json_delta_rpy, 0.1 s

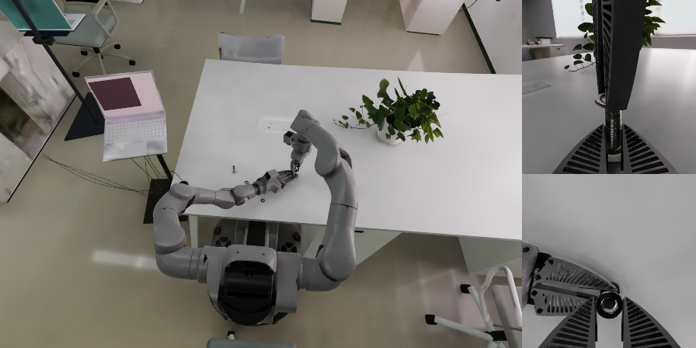R 605 -169 92, 1 0 -100, 78 -63 1, 33. L 599 -167 33, 57 -78 -26, -81 -59 0, 18. Camera -170 -23 1293, 51 2 -86, 8 -100 3

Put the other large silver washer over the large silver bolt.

{"right": {"position": {"x": 0.1, "y": 0.3, "z": 0.0}, "grip": 0.23}, "left": {"grip": 0.00}}
